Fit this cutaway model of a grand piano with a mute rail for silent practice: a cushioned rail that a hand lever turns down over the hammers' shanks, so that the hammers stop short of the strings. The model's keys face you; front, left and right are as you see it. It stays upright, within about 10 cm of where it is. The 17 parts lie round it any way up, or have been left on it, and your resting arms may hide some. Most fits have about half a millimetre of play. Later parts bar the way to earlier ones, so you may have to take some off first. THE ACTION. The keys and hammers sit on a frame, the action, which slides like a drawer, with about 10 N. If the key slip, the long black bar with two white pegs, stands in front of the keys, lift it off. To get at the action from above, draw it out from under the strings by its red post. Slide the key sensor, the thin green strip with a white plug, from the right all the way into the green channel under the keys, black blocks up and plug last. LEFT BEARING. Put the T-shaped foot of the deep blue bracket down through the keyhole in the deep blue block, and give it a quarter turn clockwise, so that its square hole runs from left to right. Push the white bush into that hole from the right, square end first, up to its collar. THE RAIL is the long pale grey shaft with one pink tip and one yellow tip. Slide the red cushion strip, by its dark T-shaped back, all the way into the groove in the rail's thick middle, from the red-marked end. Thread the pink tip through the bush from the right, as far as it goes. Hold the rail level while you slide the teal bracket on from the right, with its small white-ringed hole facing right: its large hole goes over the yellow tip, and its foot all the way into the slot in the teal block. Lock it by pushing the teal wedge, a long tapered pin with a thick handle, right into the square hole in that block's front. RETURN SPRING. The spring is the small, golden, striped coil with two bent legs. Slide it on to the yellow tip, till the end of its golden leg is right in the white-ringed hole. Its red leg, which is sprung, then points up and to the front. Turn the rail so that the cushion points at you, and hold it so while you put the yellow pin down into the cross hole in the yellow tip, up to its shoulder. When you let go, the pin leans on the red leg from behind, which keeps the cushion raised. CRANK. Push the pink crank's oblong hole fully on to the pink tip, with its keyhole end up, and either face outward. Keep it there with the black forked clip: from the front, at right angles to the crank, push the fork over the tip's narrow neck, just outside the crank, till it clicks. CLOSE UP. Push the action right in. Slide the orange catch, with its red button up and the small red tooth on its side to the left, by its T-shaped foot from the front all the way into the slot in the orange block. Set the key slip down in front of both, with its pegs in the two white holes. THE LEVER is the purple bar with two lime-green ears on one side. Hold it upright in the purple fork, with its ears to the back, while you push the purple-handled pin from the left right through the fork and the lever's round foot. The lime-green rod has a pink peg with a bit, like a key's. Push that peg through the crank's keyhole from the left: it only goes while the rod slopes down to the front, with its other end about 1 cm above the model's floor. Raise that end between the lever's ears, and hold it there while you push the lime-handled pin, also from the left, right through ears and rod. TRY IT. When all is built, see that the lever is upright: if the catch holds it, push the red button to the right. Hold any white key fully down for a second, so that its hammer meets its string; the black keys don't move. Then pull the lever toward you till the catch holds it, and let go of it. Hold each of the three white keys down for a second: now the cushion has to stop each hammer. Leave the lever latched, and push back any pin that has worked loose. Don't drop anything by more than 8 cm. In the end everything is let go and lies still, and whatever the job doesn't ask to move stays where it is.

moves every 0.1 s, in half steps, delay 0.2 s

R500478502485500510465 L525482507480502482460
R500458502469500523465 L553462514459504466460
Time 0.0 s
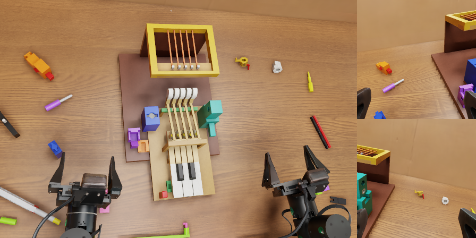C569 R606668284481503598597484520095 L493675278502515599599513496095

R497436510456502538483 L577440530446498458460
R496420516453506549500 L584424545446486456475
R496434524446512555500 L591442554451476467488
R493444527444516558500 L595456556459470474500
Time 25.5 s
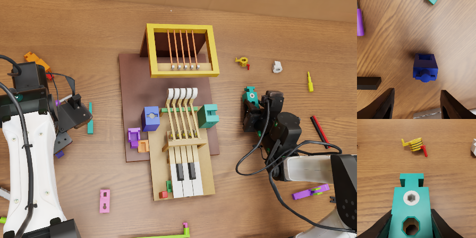C569 R607711329490550586600505508035 L471693289497600501564503423047

R514506497501506494490 L512514485494504495500
R512504497500504496490 L512514485494504495500
R512506497500504496490 L509510487496502496500
R512506497500504496490 L507506493
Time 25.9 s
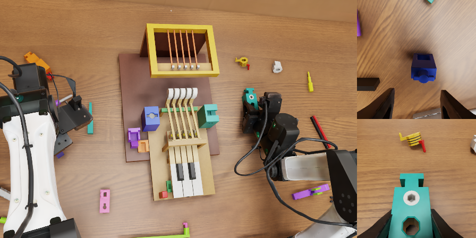C569 R607713329492550586600502508035 L471695288498600500563501423047

R510506497498504496490 L504502496
R508506497
R504502498
R502502498
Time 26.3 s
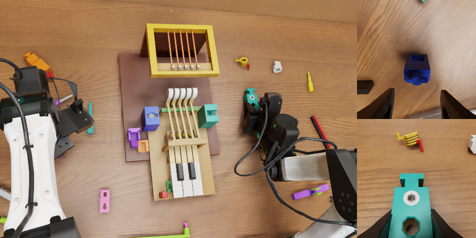C569 R608713329493550586600501507035 L472695287499600499563499422047

hold
hold
hold
L500510502500500500522
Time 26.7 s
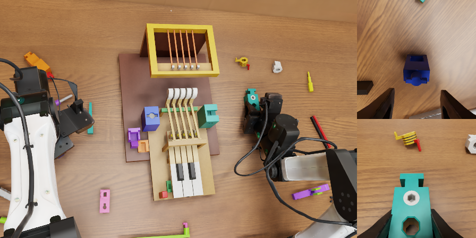C569 R609713329494550586600500506035 L472696287500600499563499422047

L500520502500500500522
L502530500500502500510
L502534498
L502538498
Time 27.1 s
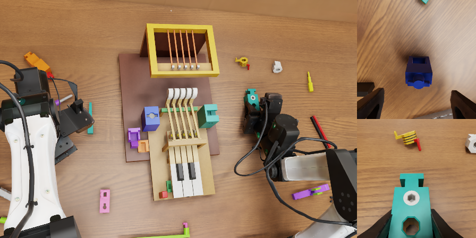C569 R609713329494551586600500506035 L472698288499600501563501422068

L502540498
L502540496
L504540496
L502528496
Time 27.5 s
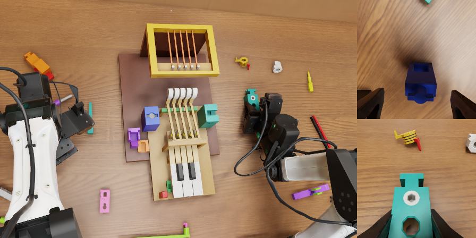C569 R609713329494551586600500506035 L472703288499600501562502422068

L502518496
L502510498
L502508498
L502508498
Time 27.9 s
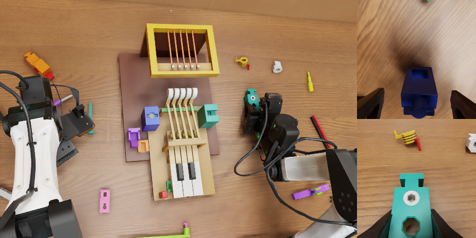C569 R609713329494551586600500506035 L472705288499600501562501422068

L502508498
L502508500
L500504500
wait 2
L500500502502502500460
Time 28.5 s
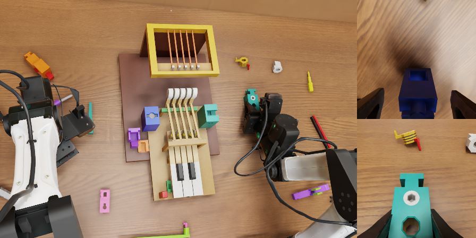C569 R609713329494551586600500506035 L472706288500600499562500422068

L500500502502500500460
L500500500500500500460
L500500498500500500466
L500500498500500500466
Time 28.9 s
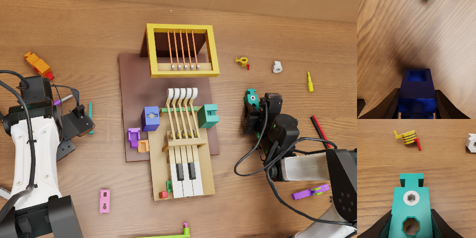C569 R609713329494551586600500506035 L472706288500600500562500422035

L500500498500500500466
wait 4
R500500500500500500533 L504460523512496499490
R500500500500500500533 L505420545522492498490
R500500500500500500527 L519402590541482490490
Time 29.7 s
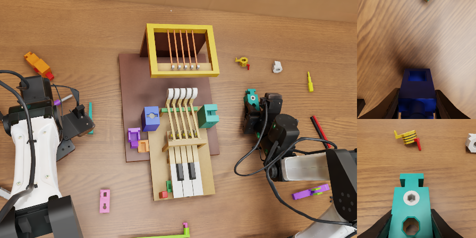C569 R609713329494551586600500506037 L472706288500600500562500422035

L532396634560472484490
R499472472 L552410642563468472490
R500444442 L565422629556468464490
R493436409481504494500 L572416620551472457490
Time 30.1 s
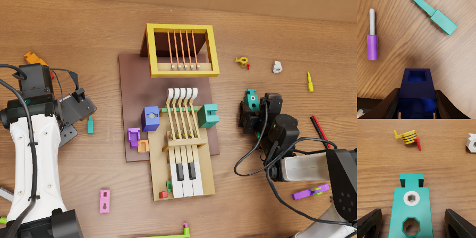C569 R609714327495552585600500506066 L475697303504597523569514429035

R487442396459508488500 L576408617549474453490
R490444388458508482500 L581392613550480449490
R503432398468510479500 L584382605548484445490
R495428453470510499500 L589368594546490442490
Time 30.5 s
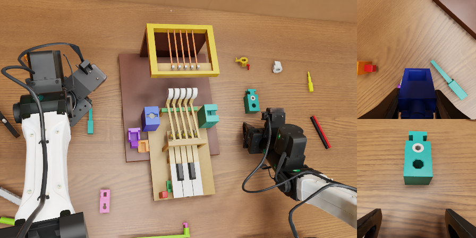C569 R608710303499576565600495508066 L486688321517586549579517441035

R480430500466510521500 L592360586542494440490
R458446576473510547500 L599354573541500438490
R445472619479508568500 L602348563539506436490
R430474629479504582500 L610352544535516431490
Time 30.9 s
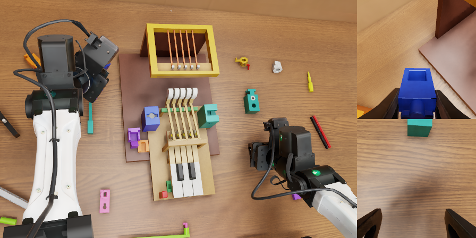C569 R608702295501588547600495506066 L497676334533567566584511447035

R417460618477498590500 L613352532533522431490
R403416599483494591500 L622364507528534428490
R397388578487492589500 L628382487521544430490
R396366550488488581500 L629412455509554435490
